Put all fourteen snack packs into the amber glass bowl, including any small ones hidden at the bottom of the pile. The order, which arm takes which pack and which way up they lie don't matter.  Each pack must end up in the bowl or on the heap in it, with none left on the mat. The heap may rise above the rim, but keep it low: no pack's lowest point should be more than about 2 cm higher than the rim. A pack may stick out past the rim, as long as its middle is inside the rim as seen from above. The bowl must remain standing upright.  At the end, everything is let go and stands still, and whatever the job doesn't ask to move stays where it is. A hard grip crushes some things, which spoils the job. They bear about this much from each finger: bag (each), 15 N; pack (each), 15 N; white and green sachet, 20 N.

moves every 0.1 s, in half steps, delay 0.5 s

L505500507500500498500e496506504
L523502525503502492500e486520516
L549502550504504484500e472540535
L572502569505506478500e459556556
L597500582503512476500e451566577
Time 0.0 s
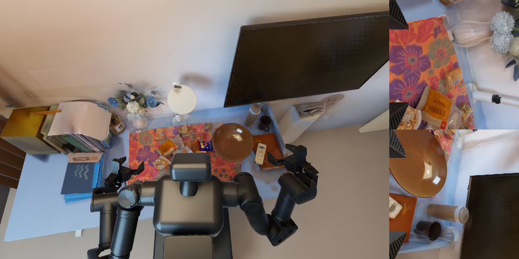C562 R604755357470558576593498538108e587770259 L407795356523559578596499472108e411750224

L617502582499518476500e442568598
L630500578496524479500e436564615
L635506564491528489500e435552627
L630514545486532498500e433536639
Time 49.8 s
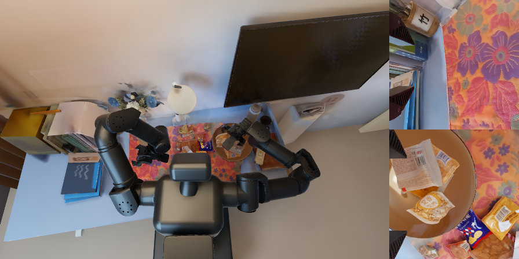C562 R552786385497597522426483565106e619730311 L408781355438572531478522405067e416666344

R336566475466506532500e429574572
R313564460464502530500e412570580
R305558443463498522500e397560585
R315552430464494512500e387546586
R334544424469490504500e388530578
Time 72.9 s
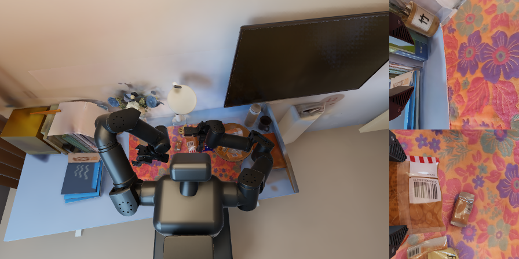C562 R499804382474597495485501599088e583745345 L408781355438572531478522405067e416666344

R659496521497520471500e565446477
R743482526497532457500e600418457
R711474519498532466500e584430455
R600484506500516484500e539466474
R522494501
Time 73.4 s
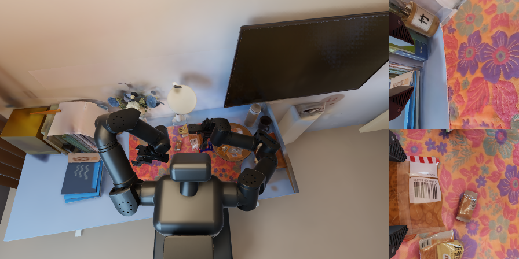C562 R504799384474597496486500599088e590741343 L408781355438572531478522405067e416666344

hold
hold
hold
hold
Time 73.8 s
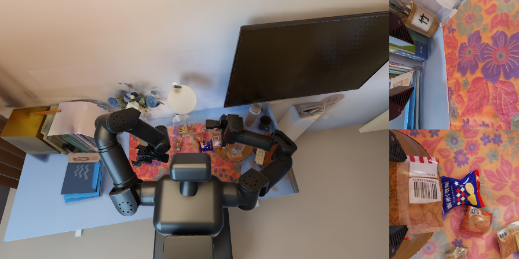C562 R541797387495600496505504600088e602730338 L408781355438572531478522405067e416666344

R500510500
R500520500
R500526498
R500526500
R500526500
R500526500
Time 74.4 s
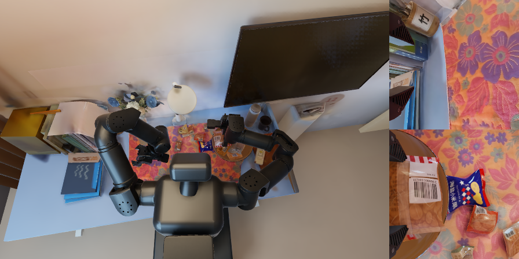C562 R542796387496600497505504600088e603730337 L408781355438572531478522405067e416666344

R500526500e500502498
R498526500e500502498
R500524500
R500526498
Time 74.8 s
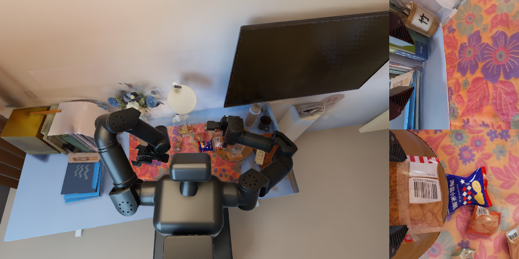C562 R542801387496600497505504600088e603732336 L408781355438572531478522405067e416666344

R500516496498500502514
R500508496498500500513
R502498498500500500510
R502490500
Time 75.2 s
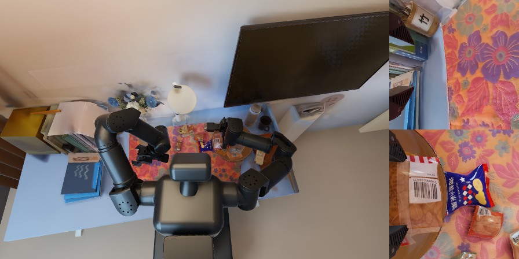C562 R542806387496600497505503600088e603733336 L408781355438572531478522405067e416666344

R502456500
R502424502
R501436506
R501464506
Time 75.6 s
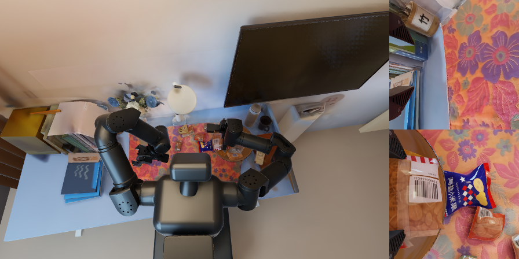C562 R542808387496600496505504600098e603734336 L408781355438572531478522405067e416666344

R502488500
R502494500
R500500498
hold
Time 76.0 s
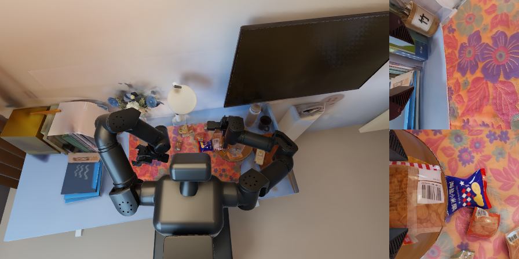C562 R542799387496600496505504600101e603730337 L408781355438572531478522405067e416666344

hold
R470510500500496502500e482514512
R402532495503486506500e446546534
R343546484505478511500e414574544
